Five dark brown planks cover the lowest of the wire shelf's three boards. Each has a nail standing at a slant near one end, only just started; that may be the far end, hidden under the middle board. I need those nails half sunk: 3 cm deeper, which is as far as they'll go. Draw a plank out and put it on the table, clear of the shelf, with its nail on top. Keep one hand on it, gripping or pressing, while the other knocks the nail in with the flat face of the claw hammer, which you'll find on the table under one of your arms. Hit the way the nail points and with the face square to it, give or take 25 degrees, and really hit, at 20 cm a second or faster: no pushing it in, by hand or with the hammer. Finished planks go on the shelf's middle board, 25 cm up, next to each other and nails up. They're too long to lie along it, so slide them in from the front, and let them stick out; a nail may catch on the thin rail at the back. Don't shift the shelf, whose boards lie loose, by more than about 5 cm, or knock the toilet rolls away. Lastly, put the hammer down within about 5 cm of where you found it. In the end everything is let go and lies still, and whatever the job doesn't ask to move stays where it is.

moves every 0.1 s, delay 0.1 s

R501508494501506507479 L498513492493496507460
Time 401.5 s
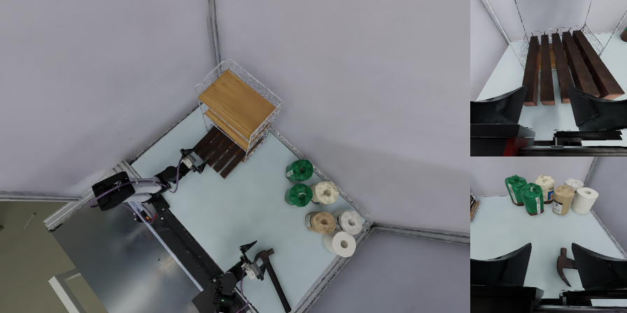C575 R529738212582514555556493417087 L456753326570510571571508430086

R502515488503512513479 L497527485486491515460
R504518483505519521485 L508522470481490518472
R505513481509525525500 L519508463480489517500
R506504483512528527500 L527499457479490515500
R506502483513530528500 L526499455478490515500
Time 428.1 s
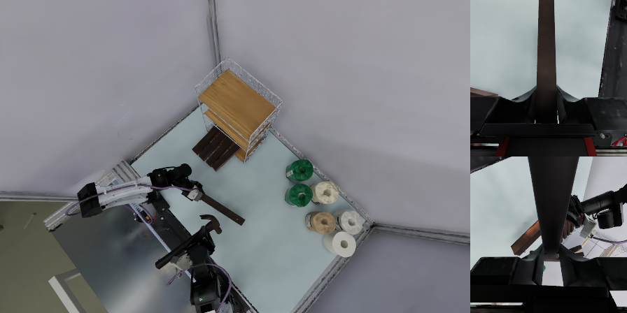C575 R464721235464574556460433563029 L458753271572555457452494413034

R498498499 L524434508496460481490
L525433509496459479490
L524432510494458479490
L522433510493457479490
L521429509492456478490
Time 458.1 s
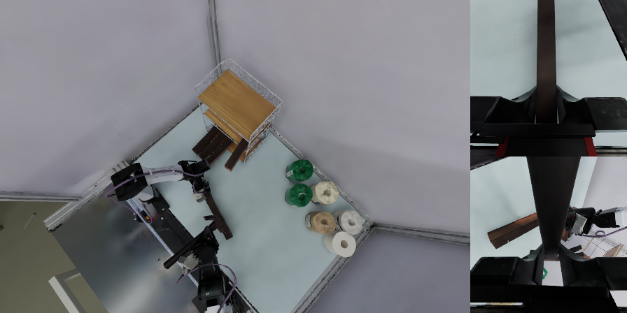C575 R467735233462572558459430559029 L464771270544552427413503450034

R504506495497502499490 L493506502501500504490
R503504496 L493506502501499504490
R503503497 L493506502501499504490
R502502498 L493506502501499504490
R502502498 L493506502501499504490
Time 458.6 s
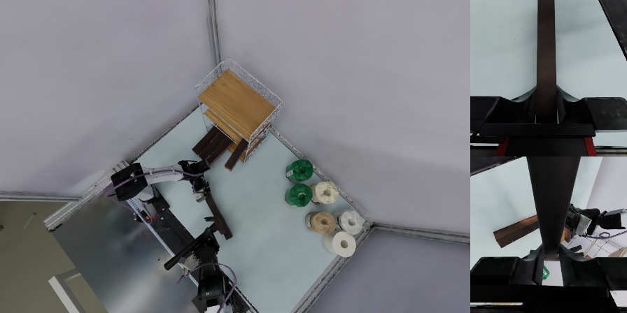C575 R467736232463574556459432561029 L463771271544552427413504450034

R501501498 L493506502501499504490
L493506502501499504490
L493506502501499504490
L493506502501499504490
L493506502501499504490
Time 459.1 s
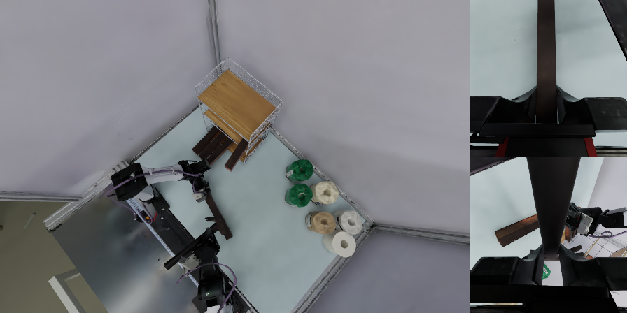C575 R468736232464574557459433562029 L463771271544552427413504450034

L493506502501499504490
R500502500 L493506502501499504490
R500503500 L493506502501499504490
R500503500 L493506502501499504490
R499496498498500500490 L494493497495500502490
R498489497496501499490 L495482492488501501490
R495475500496501499490 L497469489484501499490
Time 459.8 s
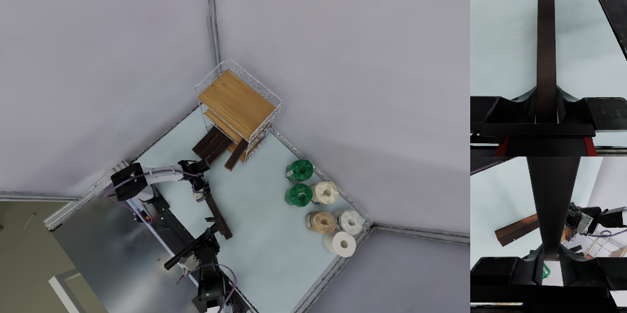C575 R468736231464574556459433562029 L463771271544552427413503450034

R492459505 L502457485481501497490
R488452512502499501490 L509446484482501495490
R488455514504498501490 L517436486483501491490
R492474508 L523428491485496488490
R495490503 L525423493487492486490
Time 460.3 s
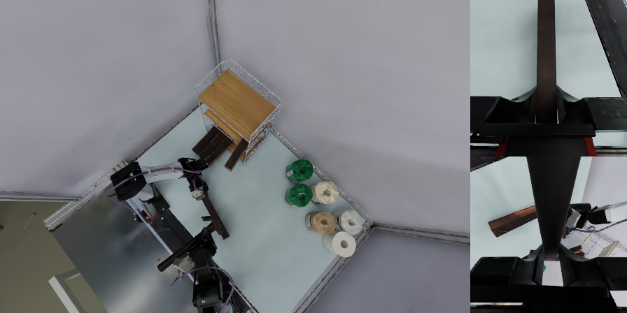C575 R466722233464573558460432561029 L459768271540553425414493449034

R496499501 L519428497487482487490
R497500501 L514435502488474488490
R496497503 L506446505489469490490
R496496504 L502455507490467492490
R497495504 L504459509492465492490
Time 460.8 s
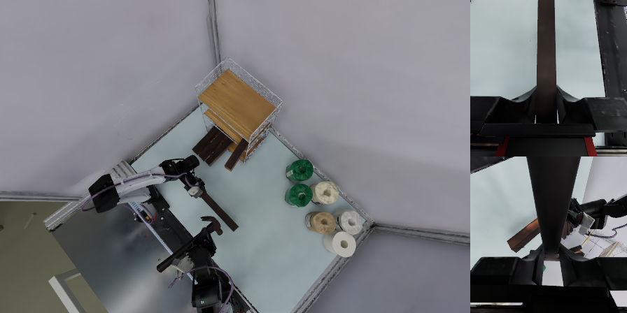C575 R465722233464575556459433563029 L458756274561551440433494426034

R498494504 L505460511494464492490
R499495502 L506459513496463490490
R500497501 L508457515497463489490
L509457515498463488490
L509456517498462487490
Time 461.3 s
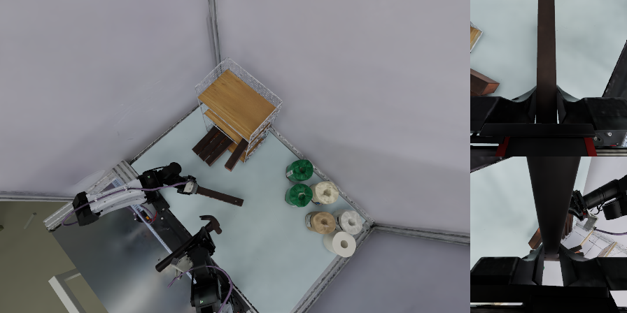C575 R465720234464574557459433562029 L452754280580556477477494403034

L507456518498460486490
L505456519498459486490
L504456519498458485490
L504455520498457484490
L503452521498456483490
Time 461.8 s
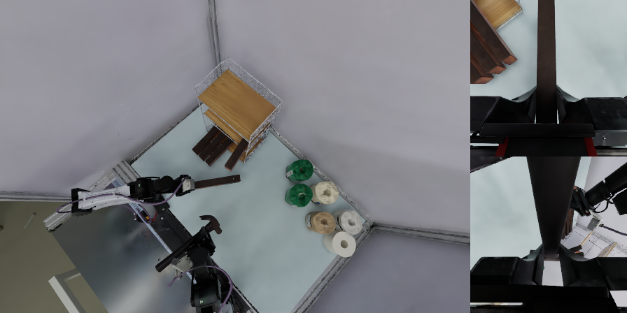C575 R465720234464574557459433562029 L447752285578560517521500402034

L504446521498456481490
L505437520499457480490
L506433518499459481490
L508423513499467482490
L508416510500474484490
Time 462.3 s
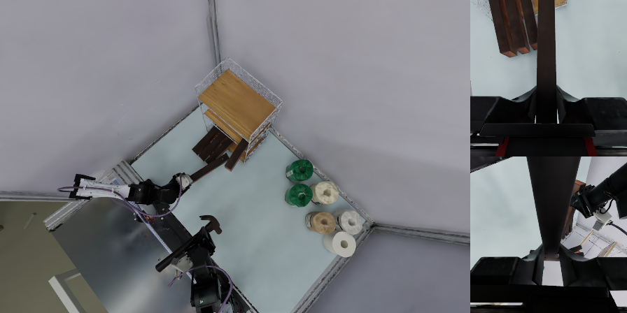C575 R465720234464574557459433562029 L442746290560561551560508420034

L512410505500483484490
L515409501501489483490
L517418498501492485490
L518426496501493486490
L520434494501494486490
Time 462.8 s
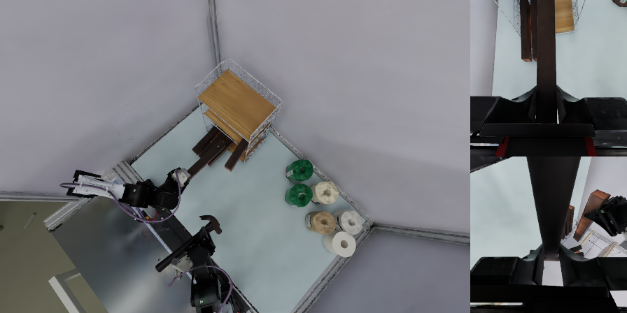C575 R465720234464574557459433562029 L445722291553558562572509431034

L522438494501495485490
L517451496501496484490
L512461499500496484490
L507470501500496485490
L507471501499497485490
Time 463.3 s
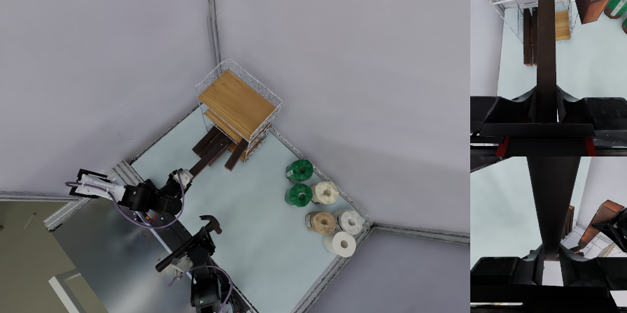C575 R465720234464574557459433562029 L449712289551557564573511432034

L509470500499497484490
L510469500499497483490
L510471500499497484490
L508478500499498487490
L506487500499499491490
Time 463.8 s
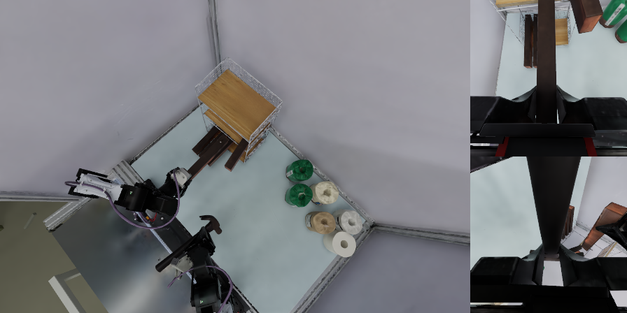C575 R465720234464574557459433562029 L450707289554553565575506434034

L504494499499500495490
L503499498
L502501498
L501502498
L500502499
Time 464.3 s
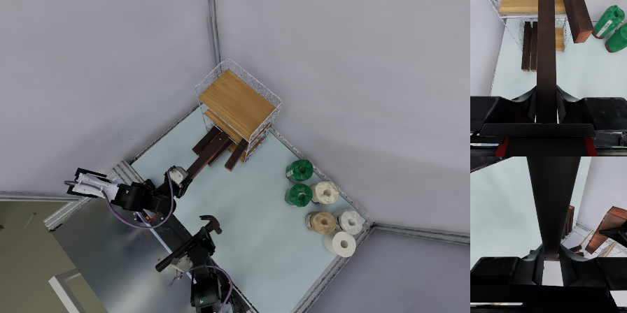C575 R465720234464574557459433562029 L451704289557550566576500435034

L500503499
L500503499
L500503499
L500503499
L500503499
L500503499
L500503499
L500502499
L500502499
L500502499
L500502499
L500502499
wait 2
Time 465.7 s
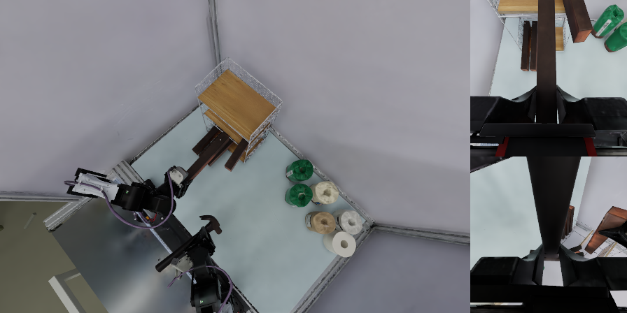C575 R465720234464574557459433562029 L451704289557550565575499434034

hold
L510499502502502498490
L520497503503504495490
L528498508502506495490
L531498513500506495490
L532494519499506495490
L535493521499506495490
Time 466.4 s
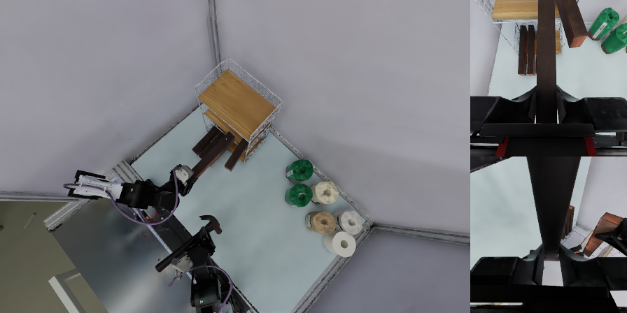C575 R465720234464574557459433562029 L457705292560548564573499432034

L541492524499506495490
L546492528500506495490
L547490531500506495490
L548484532500506493490
L546479532498506492490
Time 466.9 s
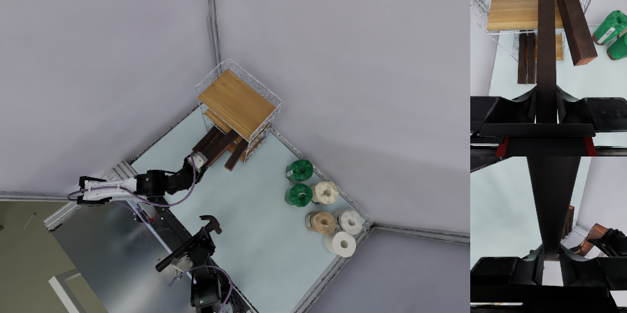C575 R465720234464574557459433562029 L467709304558552563573501432034

L546475531498505491490
L542477528496505493490
L539481525495504495490
L535483520495504495490
L531485517496504496490
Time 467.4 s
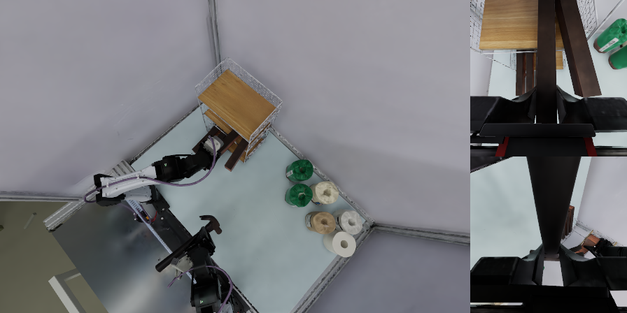C575 R465720234464574557459433562029 L480709317556556561573499432034

L526485511497504495490
L525485508499505494490
L525485505500505493490
L526484504500506493490
L525487506502504492490
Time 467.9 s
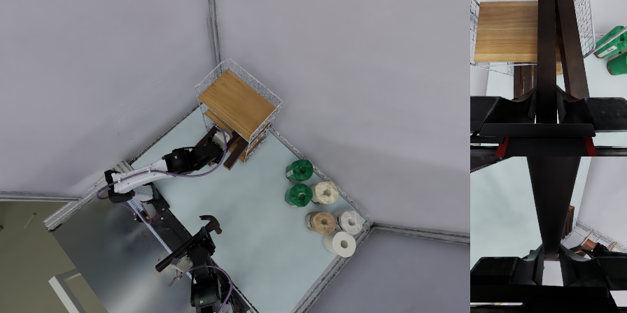C575 R465720234464574557459433562029 L488708322556558560573498432034

L523491508503503492490
L513501509504501495490
L505509511505498497490
L504508510504498498490
L502504507503499498490
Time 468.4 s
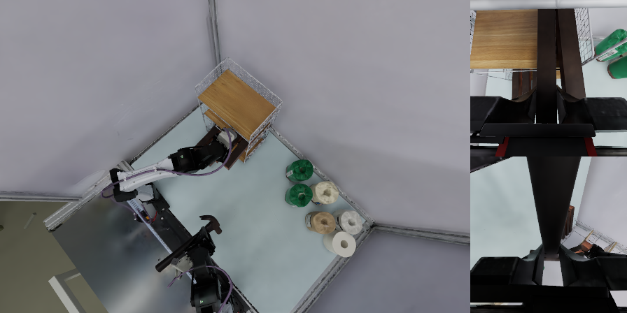C575 R465720234464574557459433562029 L492711324557555561574500432034

L500500503
L500499503
L500499502
L500499502
L500499502
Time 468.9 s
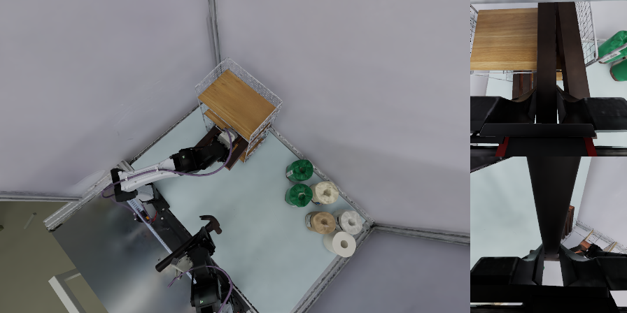C575 R465720234464574557459433562029 L492711325556554563574501433034

L499498501
L499498501
L499498500
L499498500
L499498499
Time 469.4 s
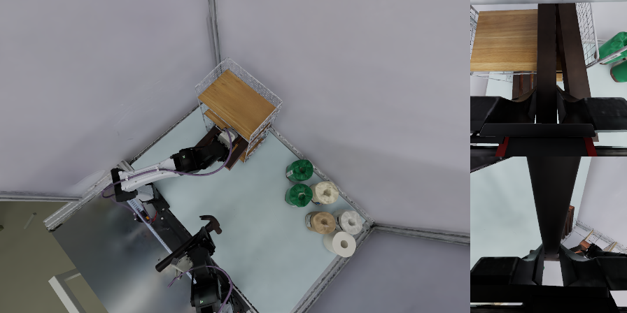C575 R465720234464574557459433562029 L492712326557553563574501433034

L499498499
L499498499
L499498499
L499498499
L499498499
L499498499
L499498499
L499498499
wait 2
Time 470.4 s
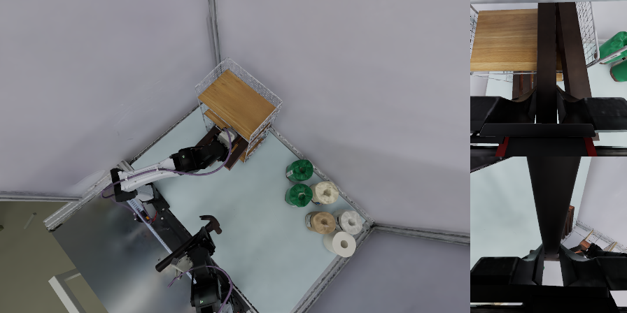C575 R465720234464574557459433562029 L492712326557553563574501433034

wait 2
L501498500
L501498500500500499514
L501498500500500499507
L501498500500500499507
L501504500
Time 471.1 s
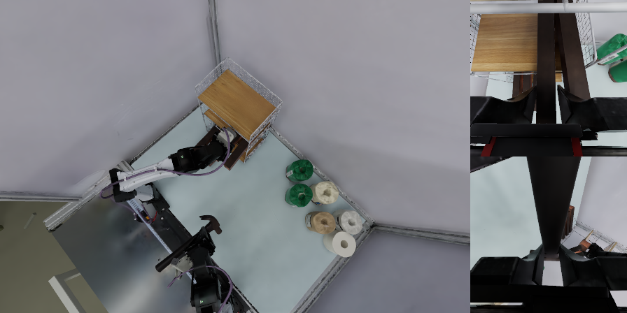C575 R465720234464574556459433562029 L492709326558551563574499433042

L501512500498500504500
L501515500498500505500
L501515500498500505500
L497508497497500506500
L492500495497500508500
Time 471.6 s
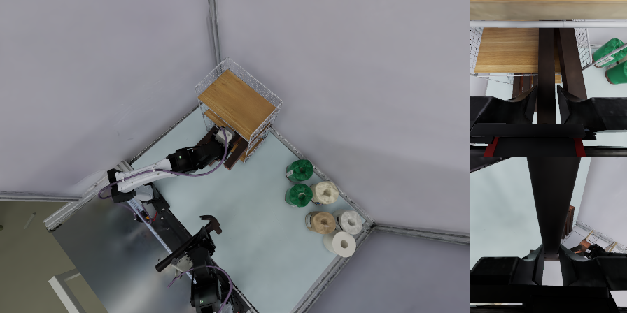C575 R465720234464574556459433562029 L492708326559550563574498433041

L487484490498499506500
L484472487499498502500
L473479475
L463489463499497501500
L453494452
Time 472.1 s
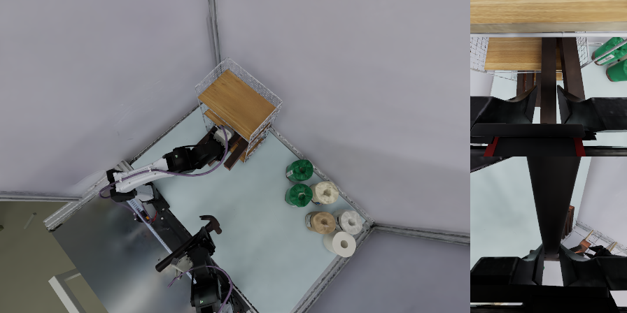C575 R465720234464574556459433562029 L488703323556553564575500433041

L447496449500497500500
L448501454500498499500
L452508459500499499500
L457527481500499499519
L462541501500500499519
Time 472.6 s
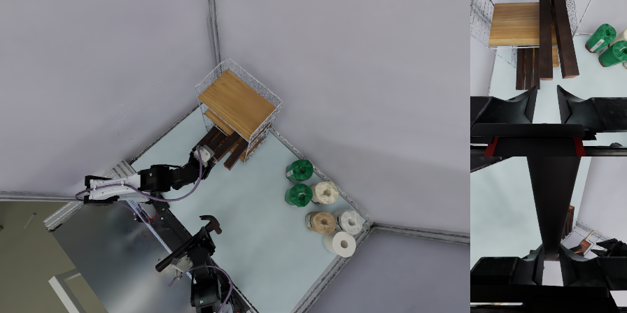C575 R465720234464574556459433562029 L472700305560551562572498431043

L469555518500498498514
L480556525501498496500
L496557520501500494487
L508559514502502493487
L515561509502503494490
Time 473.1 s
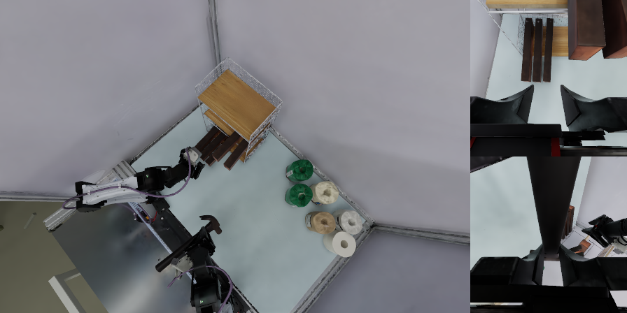C575 R465720234464574556459433562029 L458724311555553565576499436052

L516562507502503494500
L516550508502502495500
L515541509501502496500
L517528510501502496500
L517522511501502496500
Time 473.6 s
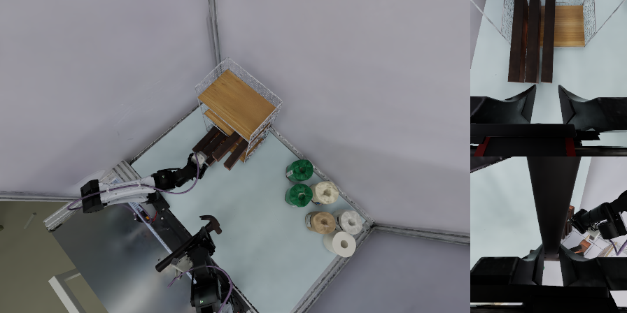C575 R465720234464574556459433562029 L460748314555554564576500435047

L513523510501502498500
L508527509500501501500
L504521505
L502513501
L501506499
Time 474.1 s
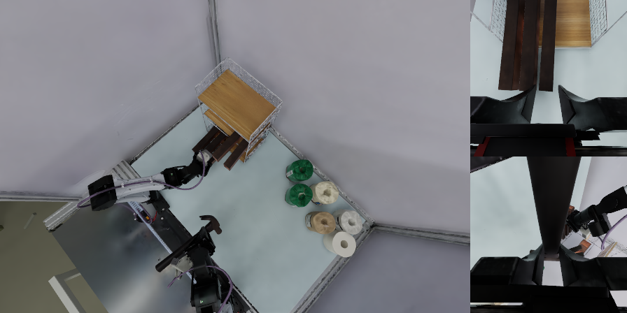C575 R465720234464574556459433562029 L464756318554554564576500436047

L500504498
L498505498
L498506497
L498506498
L499503499
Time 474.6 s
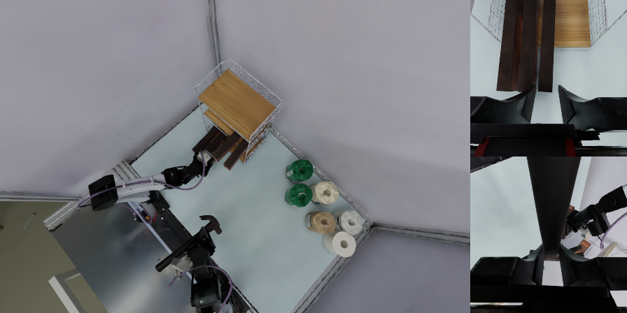C575 R465720234464574556459433562029 L464757318555554564576500435047

hold
hold
hold
hold
L502505503500500499500
L506509505501501497500
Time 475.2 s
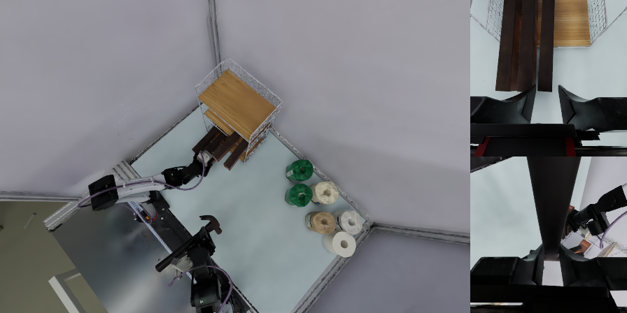C575 R465720234464574556459433562029 L464758317556553564575500434047

L508514509
L511516512500501499500
L518509517500499499500
L524503520500498499500
L531497521501497497492
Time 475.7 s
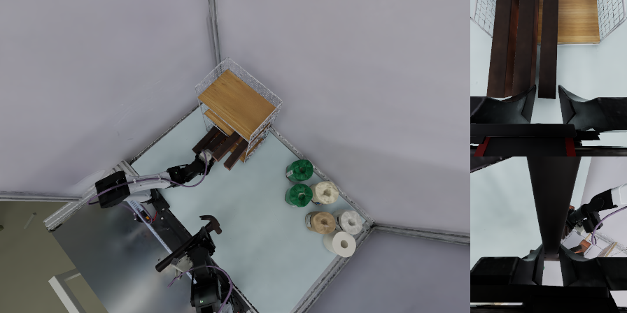C575 R465720234464574556459433562029 L465766321554556563576501435047

L537492523502496495492
L533493520503497495495
L528496518502498496500
L521497516502498496500
L519497517502498496500
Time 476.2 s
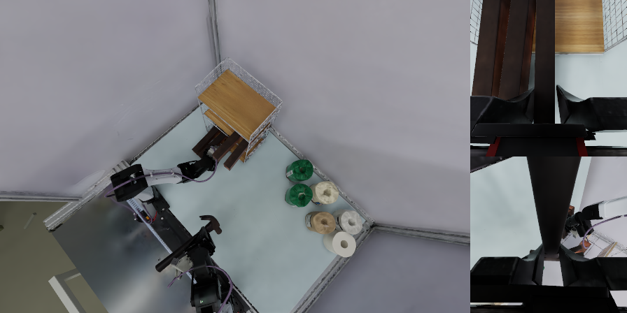C575 R465720234464574556459433562029 L474770326552557564577501436039

L516494513502498496500
L514492509502499496500
L513488507502499496500
L511488506502499497500
L510489506501499497500
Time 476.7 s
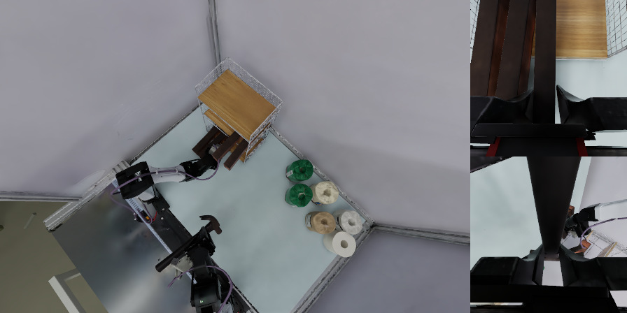C575 R465720234464574556459433562029 L476771329552556565578501437039

L509490505
L507493504
L504497502
hold
hold
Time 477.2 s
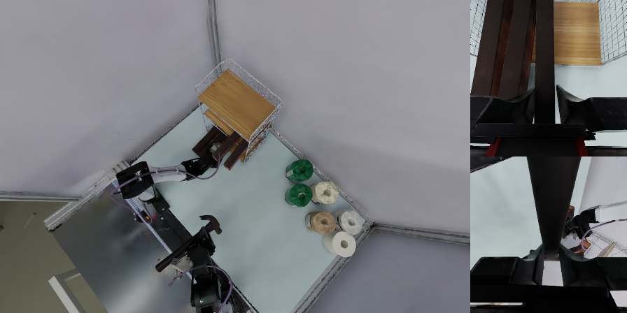C575 R465720234464574556459433562029 L478768330553554566578500438039

hold
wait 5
L499501499500500500461
L499501499500500501461
L500501499500501500467
L500501499500501501467
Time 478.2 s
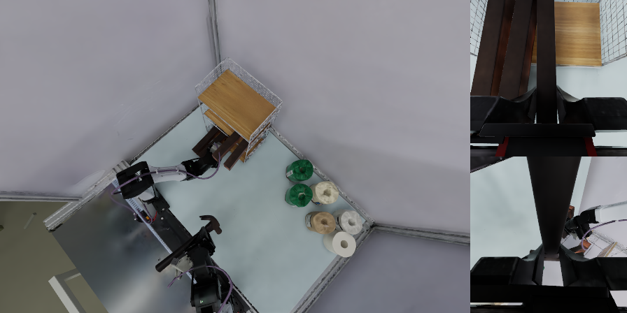C575 R465720234464574556459433562029 L478768330552554566579499438034

L500501499500501501467
L499496499501501500490
L499492500502500500490
L496487497503500499490
L494482494504499499490
L489478488504498499490
L486474482504498498490
L476476473504497496490
L468478467504495495490
L457482460505493495490
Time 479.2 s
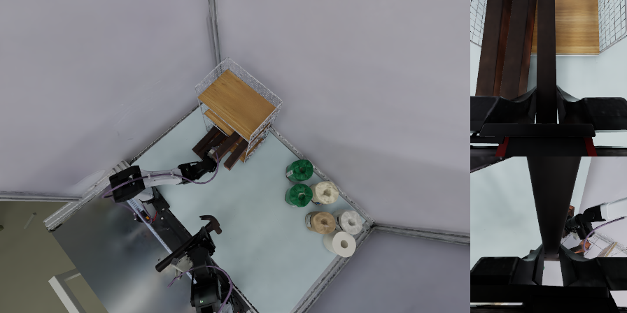C575 R465720234464574556459433562029 L473766323551557565577503437034

L452485457505492495490
L452486455506494495490
L454486456506496494490
L467487455505508493490
L478488454503520493490
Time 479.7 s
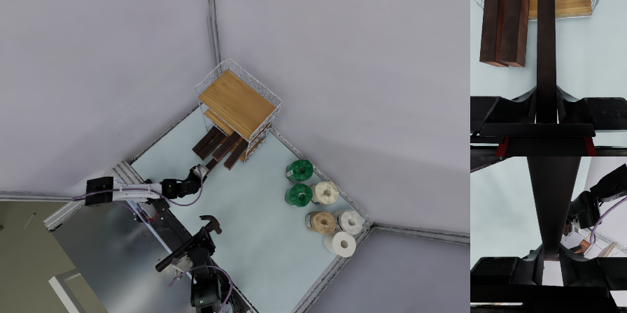C575 R465720234464574556459433562029 L456765300554557562573505432034

L493488464502530493490
L506488470502537493490
L513490475502541493490
L516491476502544493490
L519486475502545490490
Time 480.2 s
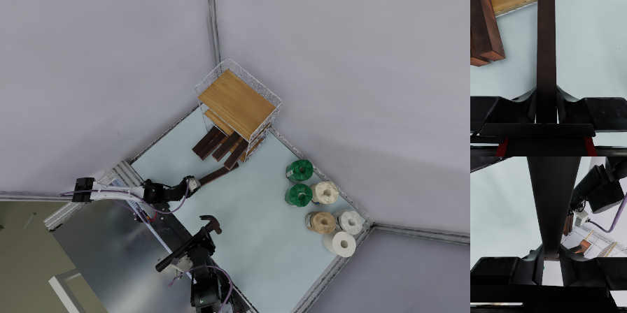C575 R465720234464574556459433562029 L451765287573557537544501410034

L522480474502547487490
L523476473502548484490
L523475474503548483490
L523475474503548482490
L523474474503549482490
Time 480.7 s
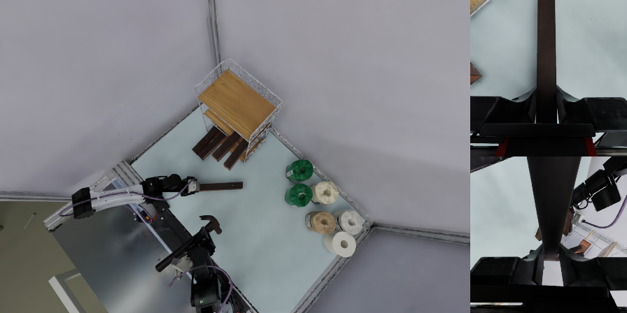C575 R465720234464574556459433562029 L451768283580560499502495400034

L522472475502549482490
L520471475502549483490
L517471475501549483490
L514473474500549483490
L512475473498548484490
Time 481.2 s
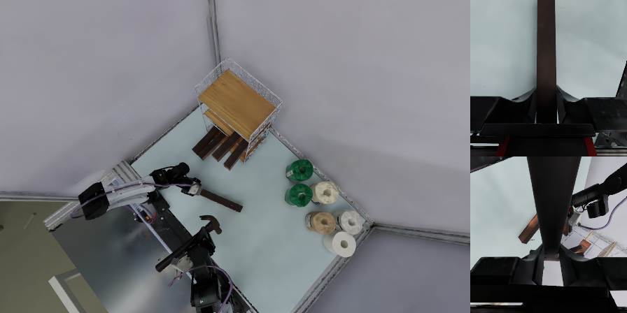C575 R465720234464574556459433562029 L454767278571559461456493410034

L508478471496547486490
L509478472494543487490
L510478473493539488490
L511484476492529489490
L510491478492520490490
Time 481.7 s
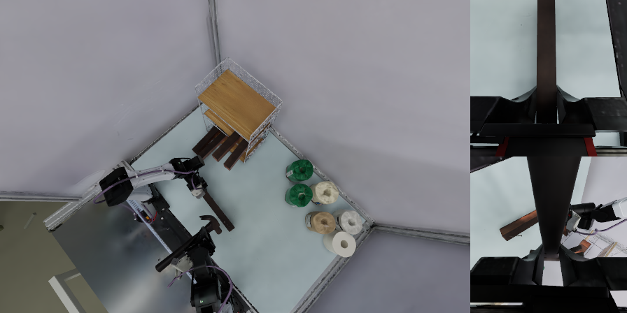C575 R465720234464574556459433562029 L459766276547560435420497440034

L506497480491511492490
L505499482491506493490
R499507503502500500490 L505500483491503493490
R498515505503500501490 L504505484492502494490
R499522504 L498509482492502497490
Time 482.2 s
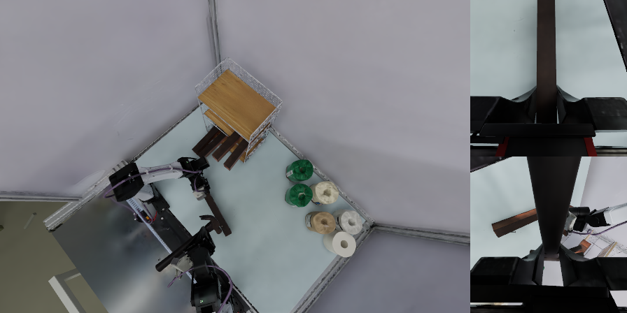C575 R464722234464574557459433562029 L462769274541559431414500449034

R500523502 L494513482492502500490
R500519500502500500490 L493509483492502501490
R500516499502500500490 L492506484493501501490
R500508500 L491506485493502502490
L491506485494502502490
